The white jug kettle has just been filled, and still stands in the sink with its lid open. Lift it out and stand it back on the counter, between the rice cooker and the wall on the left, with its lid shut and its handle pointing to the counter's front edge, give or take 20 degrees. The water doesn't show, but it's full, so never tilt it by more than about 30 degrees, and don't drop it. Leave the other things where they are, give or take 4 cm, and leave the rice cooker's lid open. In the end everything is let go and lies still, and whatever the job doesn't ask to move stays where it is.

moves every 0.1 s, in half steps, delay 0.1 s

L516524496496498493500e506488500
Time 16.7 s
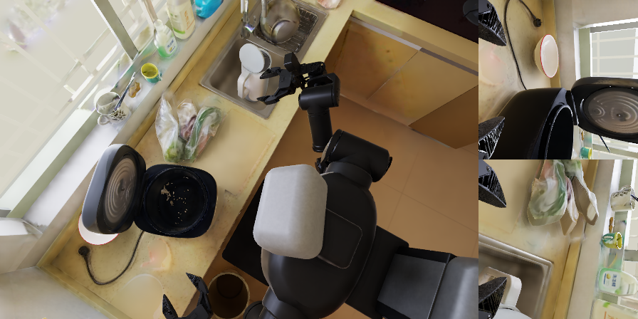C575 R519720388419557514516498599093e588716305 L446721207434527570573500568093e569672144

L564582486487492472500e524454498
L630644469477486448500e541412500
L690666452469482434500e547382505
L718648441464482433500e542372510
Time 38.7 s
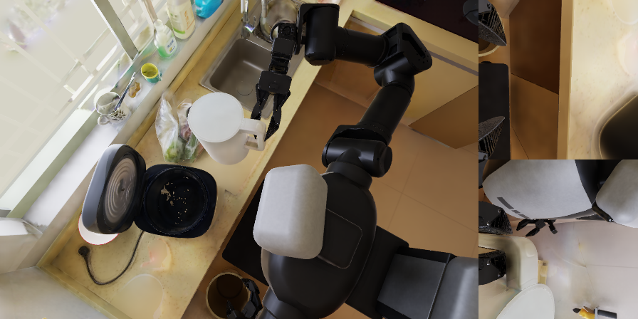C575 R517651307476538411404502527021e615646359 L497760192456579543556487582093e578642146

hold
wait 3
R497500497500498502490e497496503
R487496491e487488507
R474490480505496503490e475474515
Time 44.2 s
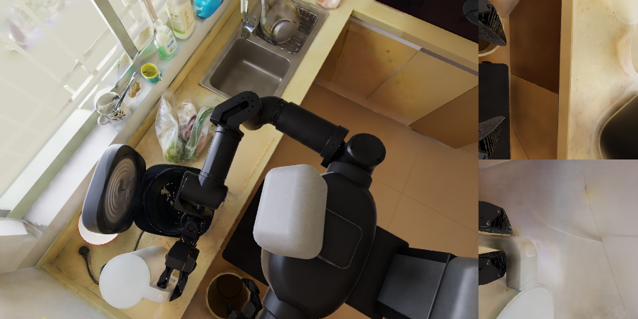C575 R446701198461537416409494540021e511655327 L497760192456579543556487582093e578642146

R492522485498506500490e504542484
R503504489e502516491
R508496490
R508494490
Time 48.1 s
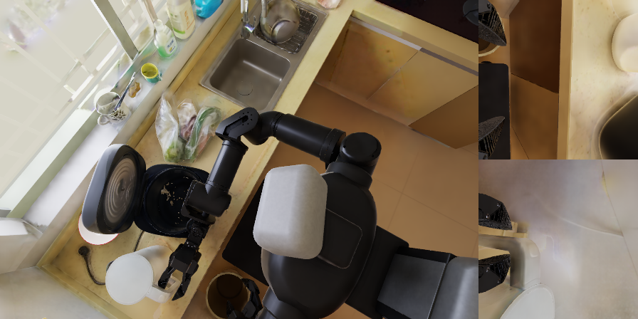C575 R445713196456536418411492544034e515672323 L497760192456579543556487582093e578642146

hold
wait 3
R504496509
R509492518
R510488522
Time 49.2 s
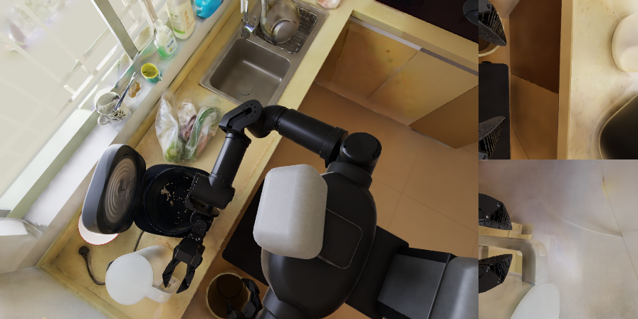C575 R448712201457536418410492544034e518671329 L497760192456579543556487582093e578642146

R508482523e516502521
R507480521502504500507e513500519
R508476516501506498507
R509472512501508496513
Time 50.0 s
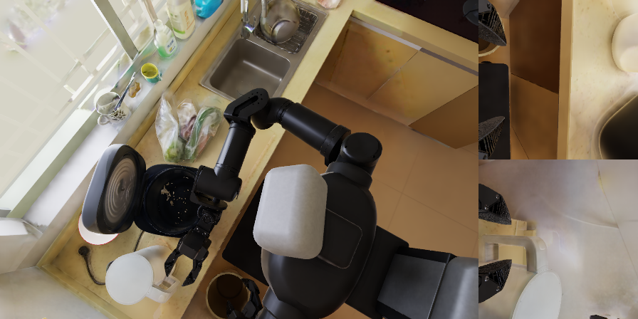C575 R452705209451542423414495552052e520667336 L497760192456579543556487582093e578642146

R502466510501510498512
R502466510501510496516
R503468512503510495511
R503466512503510497516
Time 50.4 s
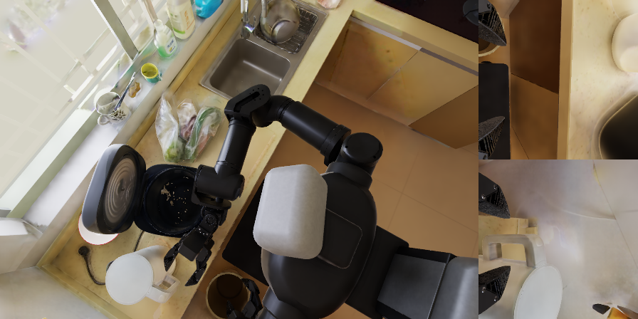C575 R453700211448546428418498558069e519665336 L497760192456579543556487582093e578642146

R504468509503510495512
R504468509503510495516
R504466507501508496512
R504476501500504498508
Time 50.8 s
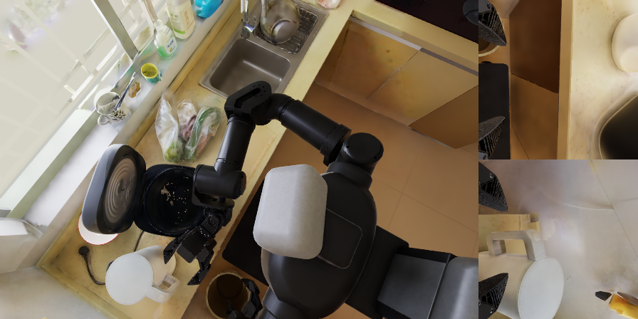C575 R454695214445550433423500564087e518661336 L497760192456579543556487582093e578642146

R500488498
R501494496
R501496496
R500496498
R500496498
R500496498
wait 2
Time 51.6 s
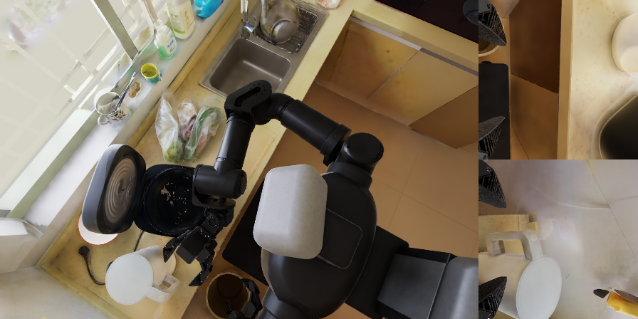C575 R454693214444550434424501565092e518660336 L497760192456579543556487582093e578642146

hold
hold
hold
hold
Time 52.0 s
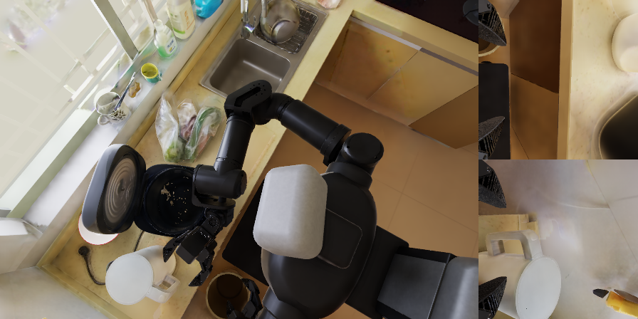C575 R454693214444550434424501565092e518660336 L497760192456579543556487582093e578642146

hold
hold
hold
hold
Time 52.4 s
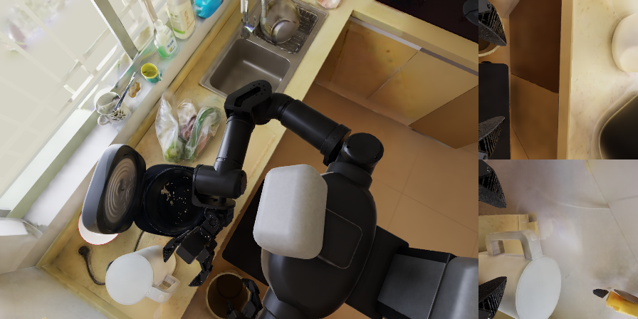C575 R454693214444550434424501565092e518660336 L497760192456579543556487582093e578642146

hold
hold
hold
hold
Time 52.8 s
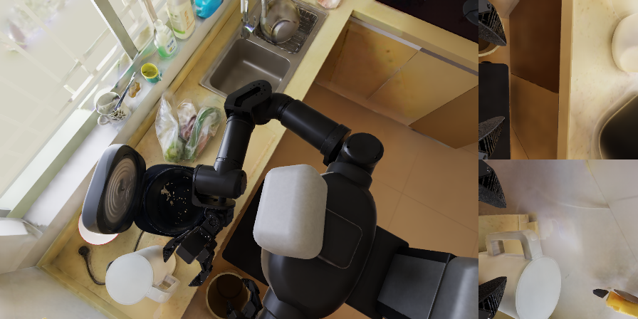C575 R454693214444550434424501565092e518660336 L497760192456579543556487582093e578642146

done
